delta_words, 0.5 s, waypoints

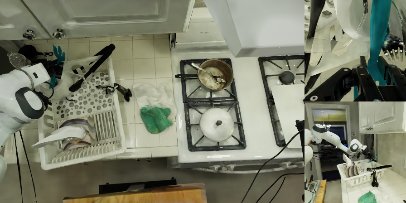R -406 835 413, 22 71 67, -90 -10 42, 26. Camera 975, 0 96 28, 100 0 0

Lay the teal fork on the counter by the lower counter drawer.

R right 1 down 6 away 5 tipaway 1 cw 1 tipleft 1 close 26
